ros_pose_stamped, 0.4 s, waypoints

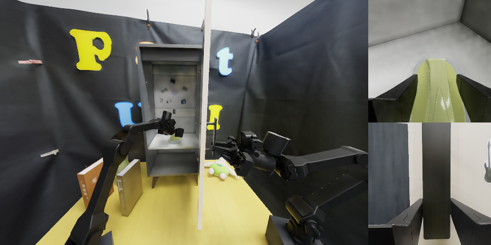R 81 -51 489, 23 94 27, 97 -24 0, 28. L 530 88 389, 76 -41 -51, -48 -88 0, 45. Camera -264 93 656, 97 -9 -22, -10 -100 0
right_pose: {position: {x: 0.0807, y: -0.0514, z: 0.4891}, orientation: {x: -0.475, y: -0.374, z: -0.627, w: 0.491}}
right_gripper: {position: 0.0281}
left_pose: {position: {x: 0.5303, y: 0.0881, z: 0.3893}, orientation: {x: 0.842, y: -0.215, z: 0.480, w: 0.122}}
left_gripper: {position: 0.0452}

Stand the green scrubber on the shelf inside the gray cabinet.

right_pose: {position: {x: 0.0807, y: -0.0512, z: 0.4891}, orientation: {x: -0.476, y: -0.374, z: -0.627, w: 0.490}}
right_gripper: {position: 0.0239}
left_pose: {position: {x: 0.4225, y: 0.1021, z: 0.4997}, orientation: {x: 0.819, y: -0.251, z: 0.493, w: 0.152}}
left_gripper: {position: 0.0455}
